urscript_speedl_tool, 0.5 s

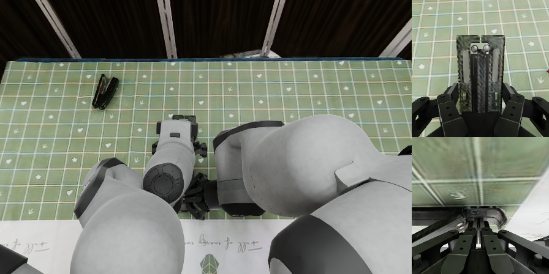R -71 846 162, -76 64 4, -5 1 -100, 1. L -69 776 298, 2 84 55, 100 1 -5, 61. Camera 871, -1 93 38, 100 1 0

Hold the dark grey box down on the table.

speedl(in_tool([0.000, -0.001, 0.000, 0.00, 0.00, 0.00]), a=5) # right
rq_move(255) # right
speedl(in_tool([0.001, 0.001, 0.000, 0.00, 0.00, 0.00]), a=5) # left
rq_move(194) # left
